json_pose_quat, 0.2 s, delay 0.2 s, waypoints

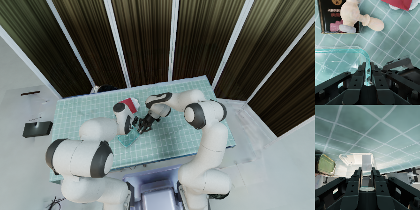R 402 78 63, -52 65 -56, -78 -63 0, 17. L 420 125 118, 10 -10 -99, 62 -77 14, 9. Camera -114 -23 1216, 54 -3 -84, -9 -100 -1
{"right": {"position": [0.402, 0.078, 0.063], "rotation": [0.204, -0.797, 0.380, 0.422], "gripper": 0.017}, "left": {"position": [0.420, 0.125, 0.118], "rotation": [0.066, 0.940, 0.334, 0.028], "gripper": 0.009}}

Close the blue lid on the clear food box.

{"right": {"position": [0.407, 0.071, 0.059], "rotation": [0.198, -0.798, 0.379, 0.425], "gripper": 0.000}, "left": {"position": [0.413, 0.134, 0.119], "rotation": [0.063, 0.939, 0.337, 0.023], "gripper": 0.000}}
